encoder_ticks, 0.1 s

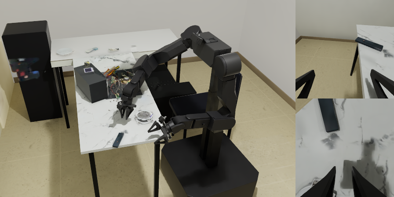R joints -57 15 73 -71 -58 -11 64, 546 -8 63, 30 24 -92, 67 -75 2, 29. L joints -3 -4 2 104 6 -1 -32, 449 233 75, 94 0 -35, 1 -100 2, 99. Camera 905 1429 1213, -28 -78 -56, -94 34 0
1401,2221,2880,1243,1394,1926,2772,29,2012,2000,2069,3232,2117,2041,1690,99

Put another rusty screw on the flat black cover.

1399,2261,2875,1211,1380,1935,2813,30,2010,1998,2071,3231,2120,2039,1692,99
